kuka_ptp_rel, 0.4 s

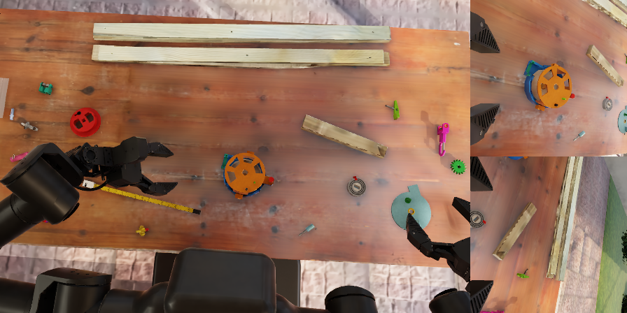R joints 26 -19 -76 -154 -1 74 96, 263 -445 252, 75 32 -57, 39 -92 -2, 108. L joints -7 71 3 -148 46 65 -47, 315 152 170, 16 -57 -80, -97 -24 -3, 70. Camera 141 -22 1122, 22 2 -97, 7 -100 0

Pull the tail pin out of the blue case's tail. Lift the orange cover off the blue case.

L: PTP_REL {A1 -31.50, A2 -18.71, A3 -40.00, A4 15.88, A5 -31.54, A6 -14.35, A7 -29.56}
L: GRIP(69.3)
